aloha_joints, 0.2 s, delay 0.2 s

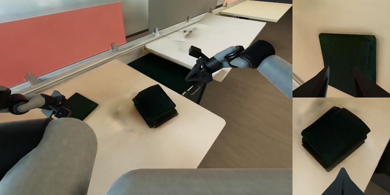R joints -24 51 -14 -123 16 43 -68, 534 -111 196, 16 69 -71, 98 -22 0, 0. L joints 4 101 -6 -100 -20 -40 -19, 463 426 91, 44 -31 -84, -67 50 -54, 33. Torso joints 559. Base. Camera 65 62 546, 71 2 -70, 1 -100 -2
[0.062, 1.767, -0.101, -1.754, -0.348, -0.695, -0.335, 0.37, -0.424, 0.888, -0.240, -2.141, 0.282, 0.759, -1.180, 0.00, 0.559, 0.000, 0.000, 0.000]

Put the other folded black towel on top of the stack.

[0.097, 1.706, -0.067, -1.631, -0.374, -0.739, -0.328, 0.38, -0.424, 0.888, -0.240, -2.141, 0.282, 0.759, -1.180, 0.00, 0.559, 0.000, 0.000, 0.001]
